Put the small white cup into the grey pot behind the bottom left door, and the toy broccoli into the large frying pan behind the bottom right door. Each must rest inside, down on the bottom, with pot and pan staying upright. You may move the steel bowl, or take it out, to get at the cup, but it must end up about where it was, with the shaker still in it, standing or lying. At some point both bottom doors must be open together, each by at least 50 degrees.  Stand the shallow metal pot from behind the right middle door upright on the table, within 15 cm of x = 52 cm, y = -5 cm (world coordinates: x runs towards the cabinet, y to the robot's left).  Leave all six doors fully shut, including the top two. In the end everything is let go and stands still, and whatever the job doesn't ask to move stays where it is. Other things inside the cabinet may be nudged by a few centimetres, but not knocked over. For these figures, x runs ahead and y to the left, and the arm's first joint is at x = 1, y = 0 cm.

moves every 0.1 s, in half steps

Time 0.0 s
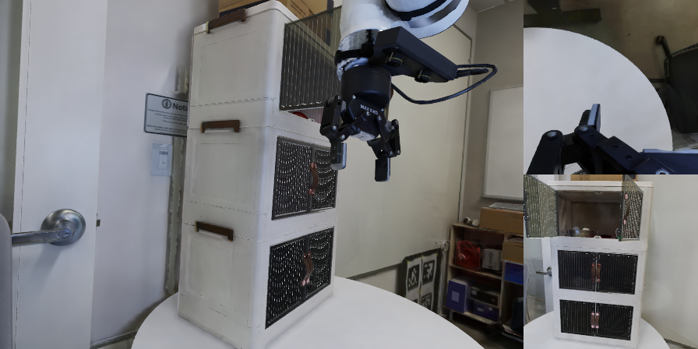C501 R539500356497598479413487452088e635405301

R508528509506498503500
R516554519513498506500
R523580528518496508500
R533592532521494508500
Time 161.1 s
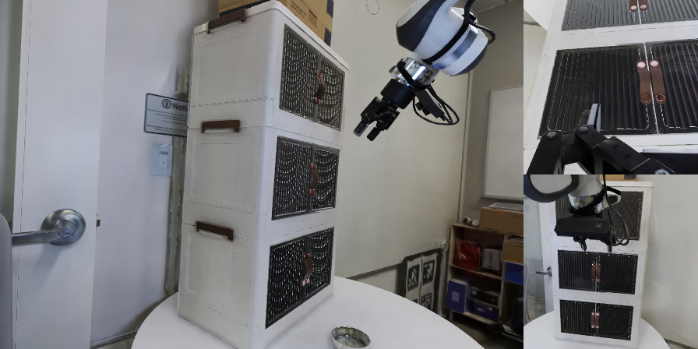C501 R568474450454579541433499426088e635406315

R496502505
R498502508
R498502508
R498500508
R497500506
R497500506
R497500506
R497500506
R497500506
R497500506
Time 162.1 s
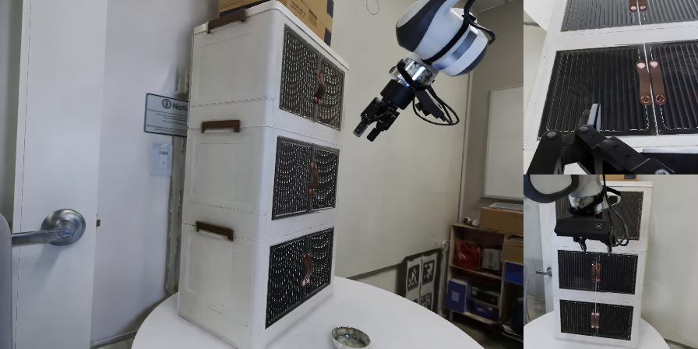C501 R568474450454579541433499426088e635406315

R497498506
R497496506
R498496504
R498498504
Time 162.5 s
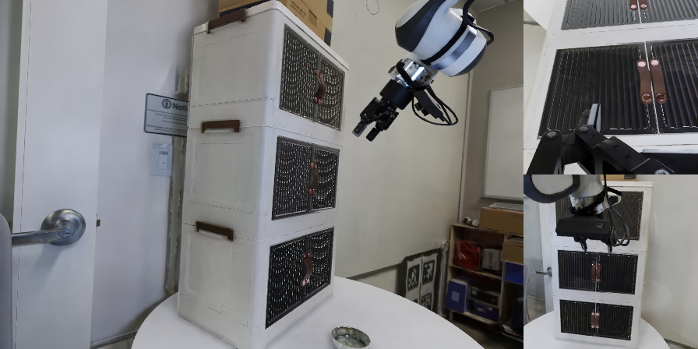C501 R567474451454579541433499426088e635406315

hold
hold
hold
hold
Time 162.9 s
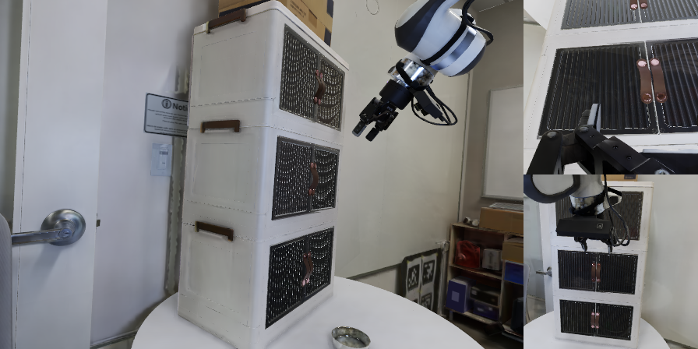C501 R567474451454579541433499426088e635406316

done
